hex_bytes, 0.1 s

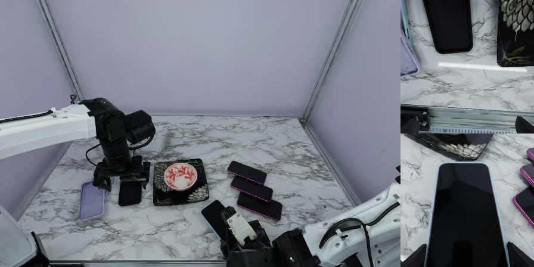R 105 595 271, -34 63 70, 83 -16 54, 75. L -200 503 365, -1 100 -1, 99 1 11, 94. Camera 652, 1 64 77, 100 -2 0

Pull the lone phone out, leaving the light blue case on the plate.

92679E7D78D589A7AE6B884387F79B7188C08BC1A0
